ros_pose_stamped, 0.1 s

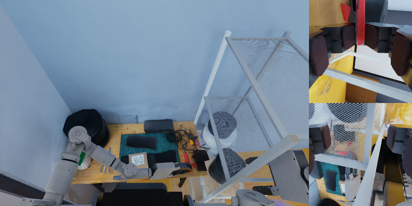R 172 -503 416, 27 1 -96, -96 -1 -27, 101. L 316 -293 60, 17 -92 -34, 11 -33 94, 19. Camera -45 -36 1195, 64 -1 -77, -1 -100 1
right_pose: {position: {x: 0.1715, y: -0.5027, z: 0.4162}, orientation: {x: -0.703, y: 0.698, z: -0.093, w: 0.101}}
right_gripper: {position: 0.1010}
left_pose: {position: {x: 0.3160, y: -0.2930, z: 0.0597}, orientation: {x: 0.813, y: 0.095, z: 0.040, w: 0.573}}
left_gripper: {position: 0.0195}

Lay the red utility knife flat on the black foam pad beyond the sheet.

right_pose: {position: {x: 0.1733, y: -0.5020, z: 0.4180}, orientation: {x: -0.703, y: 0.698, z: -0.094, w: 0.101}}
left_pose: {position: {x: 0.3284, y: -0.2917, z: 0.0632}, orientation: {x: 0.816, y: 0.108, z: 0.043, w: 0.566}}
left_gripper: {position: 0.0191}
